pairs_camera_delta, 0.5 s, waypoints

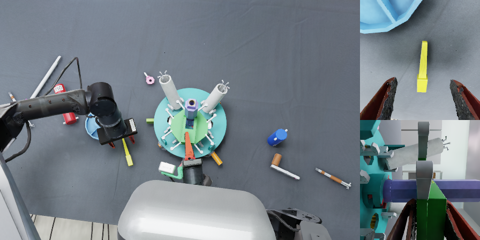R 25 53 906, -14 -96 26, 1 -26 -96, 22. L -172 73 995, 9 52 85, 95 -31 9, 52. Camera 1027, 0 -26 -96

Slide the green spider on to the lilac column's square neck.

R: position x=+4 y=-9 z=+4 rotation rx=+0.0 ry=+0.5 rz=+0.3 grip=-13 | L: position x=+0 y=+0 z=+0 grip=+1
